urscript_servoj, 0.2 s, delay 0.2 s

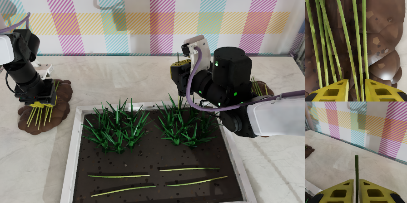R joints 25 102 54 36 -8 -1, 464 -68 183, 83 52 -20, 53 -85 0, 4. L joints 2 127 102 -53 1 0, 475 317 36, 19 -1 -98, 3 -100 2, 18. Camera -30 -1 585, 68 -1 -73, -1 -100 0
servoj([0.4345, 1.7751, 0.9475, 0.6294, -0.1383, -0.0100]) # right
rq_move(245) # right
servoj([0.0355, 2.2143, 1.7802, -0.9313, 0.0239, 0.0032]) # left
rq_move(206) # left

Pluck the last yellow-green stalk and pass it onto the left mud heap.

servoj([0.4529, 1.6630, 1.2279, 0.4143, -0.1358, 0.0123]) # right
rq_move(254) # right
servoj([-0.0226, 1.5763, 1.2215, -0.7055, 0.2094, 0.1074]) # left
rq_move(145) # left
